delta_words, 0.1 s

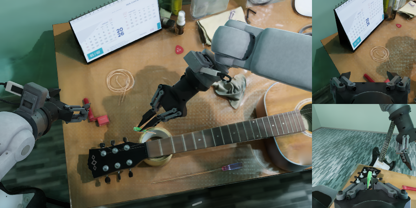R -35 921 249, -70 52 -48, -54 4 84, 10. L -210 966 342, 26 79 55, 90 0 -43, 89. Camera 1092, 0 95 32, 100 0 0

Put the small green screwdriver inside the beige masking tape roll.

R right 4 down 11 away 2 tipaway 0 close 10 L right 0 open 1
